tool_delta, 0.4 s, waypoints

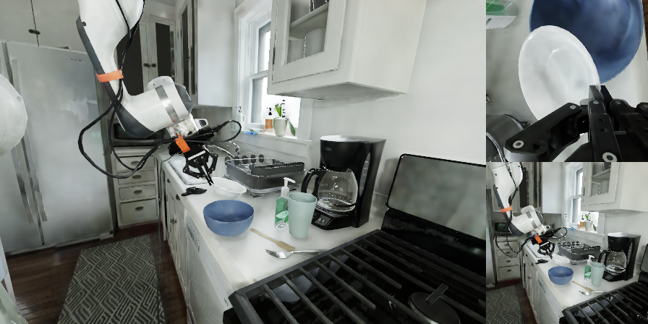R -103 216 655, 43 90 11, -87 44 -24, 5. Camera 365, 1 21 98, 100 -4 0

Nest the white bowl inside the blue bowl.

R562500508497498498495
